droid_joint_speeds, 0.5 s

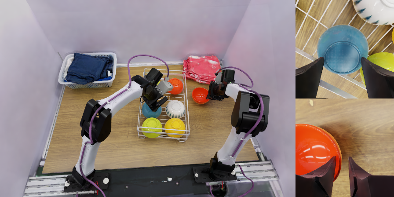R joints -15 109 69 -18 -10 -1, 426 -391 44, 55 3 -83, -16 -98 -14, 23. L joints -42 124 109 -50 8 18, 356 -32 107, 22 -38 -90, -88 -47 -1, 71. Camera -134 25 896, 56 -3 -83, -6 -100 0

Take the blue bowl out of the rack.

[-0.01, -0.05, 0.09, -0.15, 0.00, 0.00, 0.72, 0.00, 0.07, 0.20, -0.12, 0.00, 0.00, 0.65]
